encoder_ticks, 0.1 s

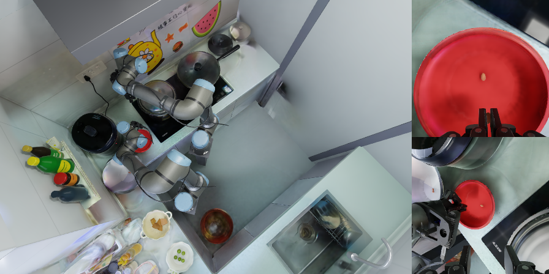R joints -103 -98 -81 -103 117 -23, 483 -332 349, -6 47 -88, 11 -87 -47, 40. L joints -113 -106 -107 -56 91 75, 452 -121 100, -1 0 -100, -99 14 1, 7. Camera -124 130 1582, 6 -26 -96, -97 -24 0
878,938,1122,873,3375,1784,40,763,840,827,1408,3088,2902,7

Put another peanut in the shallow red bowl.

878,938,1122,873,3375,1784,40,764,786,797,1492,3088,2903,6
